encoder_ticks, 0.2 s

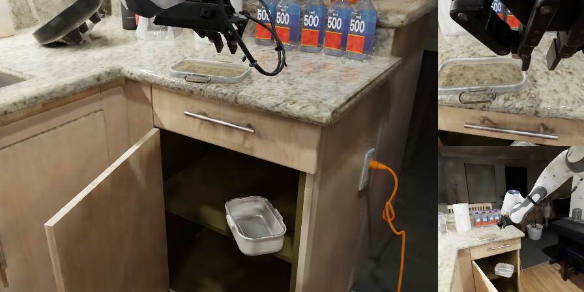R joints -16 34 25 -101 -46 163 40, 779 117 102, 57 4 -82, 7 -100 0, 27. Camera -39 -345 328, 78 46 -43, 51 -86 0
1870,2432,2335,901,1520,3901,2499,27

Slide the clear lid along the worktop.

1894,2545,2347,1070,1547,3872,2415,26
